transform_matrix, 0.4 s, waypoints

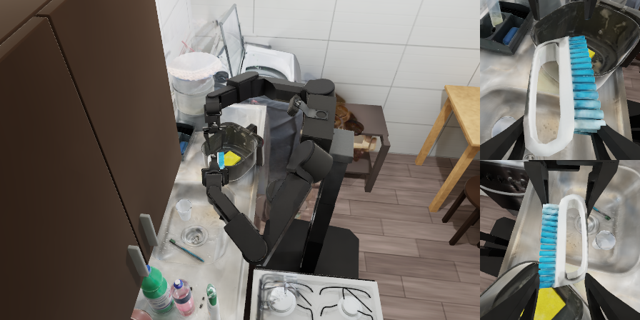R 523 50 373, -20 56 -80, 94 33 0, 49. L 496 153 319, 22 -76 -61, -96 -28 0, 63. Base. Camera 155 1113 1470, 16 -67 -73, -97 -24 0
right matrix: -0.264 0.944 -0.198 0.523 0.760 0.331 0.559 0.050 0.594 -0.003 -0.805 0.373; gripper: 0.049
left matrix: 0.177 -0.959 0.220 0.496 -0.587 -0.282 -0.759 0.153 0.790 0.005 -0.613 0.319; gripper: 0.063
base: 0.000 0.000 0.000

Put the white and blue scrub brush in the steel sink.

right matrix: -0.277 0.940 -0.200 0.529 0.755 0.342 0.560 0.022 0.595 0.004 -0.804 0.417; gripper: 0.050
left matrix: 0.164 -0.967 0.196 0.496 -0.640 -0.256 -0.725 0.196 0.751 -0.007 -0.660 0.289; gripper: 0.022
